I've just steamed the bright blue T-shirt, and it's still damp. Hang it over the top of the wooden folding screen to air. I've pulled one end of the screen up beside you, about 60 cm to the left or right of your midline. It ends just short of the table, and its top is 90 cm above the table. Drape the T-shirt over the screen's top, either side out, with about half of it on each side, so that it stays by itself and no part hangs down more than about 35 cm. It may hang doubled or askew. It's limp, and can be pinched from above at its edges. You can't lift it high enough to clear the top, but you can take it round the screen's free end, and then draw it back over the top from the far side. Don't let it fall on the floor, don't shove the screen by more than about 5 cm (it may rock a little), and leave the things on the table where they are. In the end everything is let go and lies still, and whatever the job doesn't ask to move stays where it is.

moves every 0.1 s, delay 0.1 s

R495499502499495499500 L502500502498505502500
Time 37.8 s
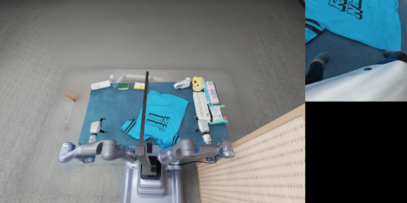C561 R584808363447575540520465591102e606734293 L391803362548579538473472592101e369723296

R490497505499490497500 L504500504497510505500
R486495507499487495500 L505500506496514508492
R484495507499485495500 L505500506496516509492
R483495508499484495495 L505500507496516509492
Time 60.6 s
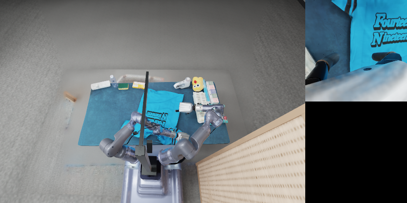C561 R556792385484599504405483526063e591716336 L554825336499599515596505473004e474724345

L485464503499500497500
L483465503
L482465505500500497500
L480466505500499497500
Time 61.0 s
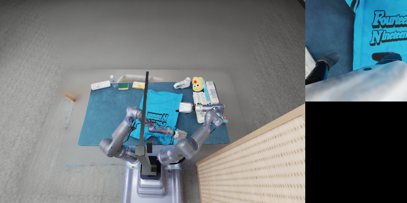C561 R556792385484599504405483526063e591716336 L547811336502599513596501473004e468711349

L479467505500499497500
L479469505
L480472506500500498500
L482476506
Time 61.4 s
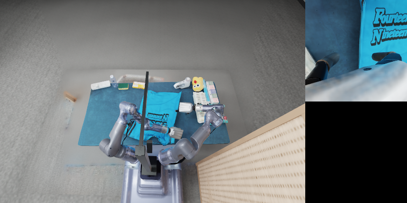C561 R556792385484599504405483526063e591716336 L539798337505599512596498474004e460700351

L484480505
L491489503
L497497502
hold
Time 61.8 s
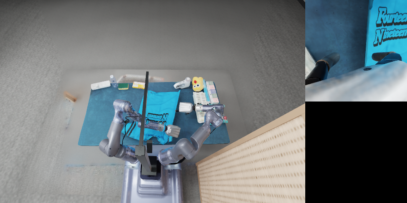C561 R556792385484599504405483526062e591716336 L534792339507599513596497474004e453695352

hold
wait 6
R488503498
R477506495
R474514496
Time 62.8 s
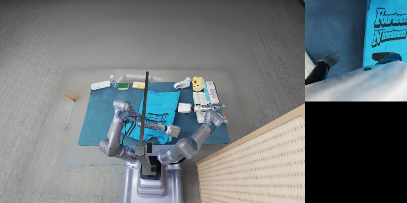C561 R553793384483598504405483525062e591715336 L534792339506599513596497474004e453695352

R476522499
R484517499
R490519501
R493523504
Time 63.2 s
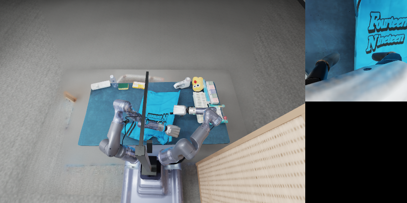C561 R545800383483599504405483525062e589715338 L534792339506599513596497474004e453695352

R494522502
R496517502
R496514502
R497513501
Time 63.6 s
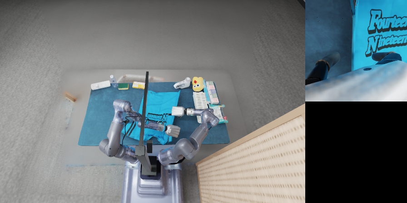C561 R542808384483599504405483525062e588722339 L534792339506599513596497474004e453695352

R498510502
R498508502
R499507501
R499508501
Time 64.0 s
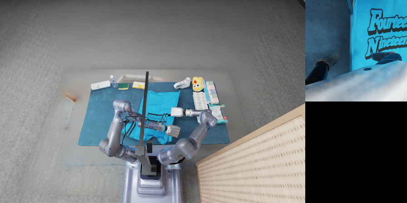C561 R541812384483599504405483525062e587726340 L534792339506599513596497474004e453695352

R499508501
R499507502
R500504502
R500502501500501500479
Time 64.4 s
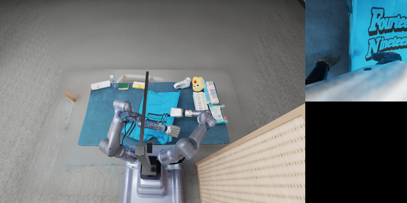C561 R540814385484599504405483525062e586729340 L534792339506599513596497474004e453695352

R500501500500501500479
R500500500500501500494
hold
R502500502
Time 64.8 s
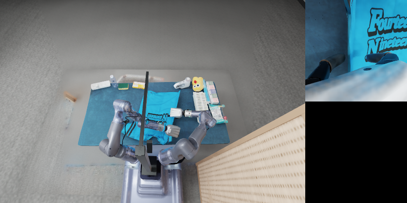C561 R540815384483598504405483526041e586729340 L534792339506599513596497474004e453695352

hold
hold
R500500500500500500480
R500500500500500500480
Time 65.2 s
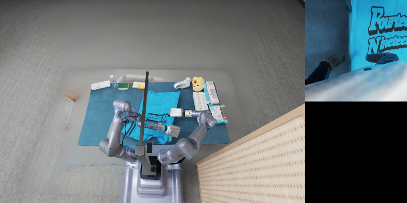C561 R540815385484599505405483526035e586729340 L534792339506599513596497474004e453695352

R500500500500500500495
hold
hold
hold
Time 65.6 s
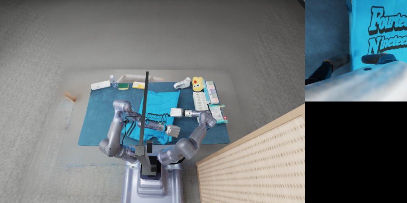C561 R540815385484599505405483526021e586729340 L534792339506599513596497474004e453695352

hold
R500500500500500500479
R500500500500500500479
hold
hold
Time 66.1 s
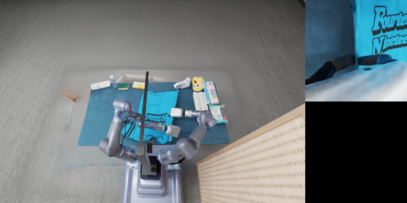C561 R540815385484599505405483526000e586729340 L534792339506599513596497474004e453695352

hold
hold
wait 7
L500500500500500499530
L500500500500500499530
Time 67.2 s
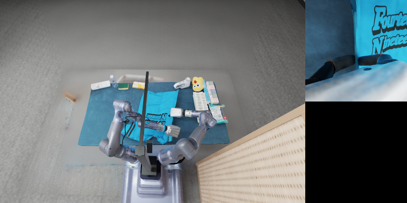C561 R540815385484599505405483526000e586729340 L534792339507599513596497474006e453695352

L500500499500500500516
L500500499500500500505
hold
hold
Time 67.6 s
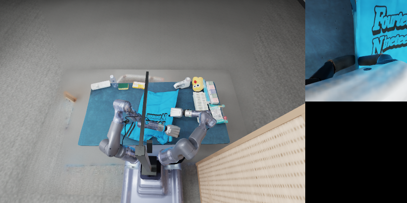C561 R540815385484599505405483526000e586729340 L534792339507599513596497474021e453695352

hold
L500500500500500500534
L500500500500500500534
L500500500500500500517
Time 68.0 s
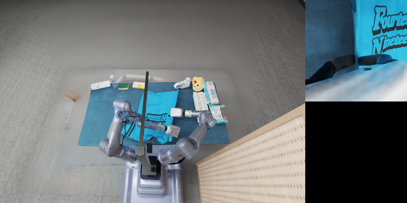C561 R540815385484599505405483526000e586729340 L534792339507599513596497474044e453695352

L500500500500500500506
hold
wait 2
L497487500
L494473500
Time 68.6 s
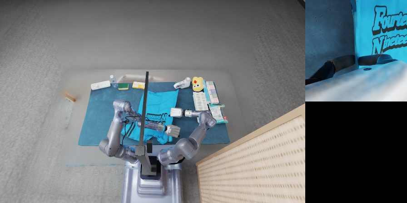C561 R540815385484599505405483526000e586729340 L533791339507599512596497474052e452694352

L486468502
L478472503
L480480504
R500494499 L477486505500499499500
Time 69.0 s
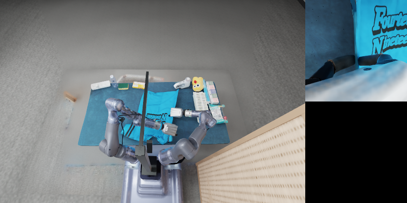C561 R540815385484599505405483526000e586728340 L527781339507599512596497474052e442685350

R501489499 L469490506
R502486501 L465492507500498499500
R501491501 L479495506
R502489501 L479496506500498500500
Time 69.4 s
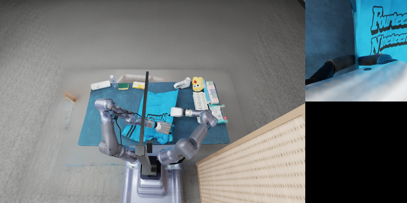C561 R540811384483598504405483526000e587724339 L515777341507599511597496475052e430682348

R502484500500501500500 L471495506499498499500
R503480500 L465495509
R502488501 L479497507
R502485501 L479497507500499499500
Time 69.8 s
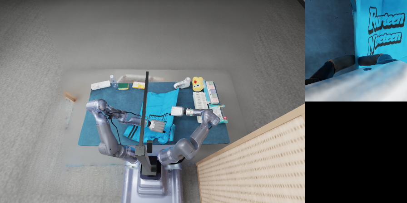C561 R541805383483598504405482527000e588718338 L504776343508599510597495478052e420680346

R502477499501501500500 L471497507499498499500
R504471501 L465498511500497499500
R503483502 L479498507
R502481501 L479498507
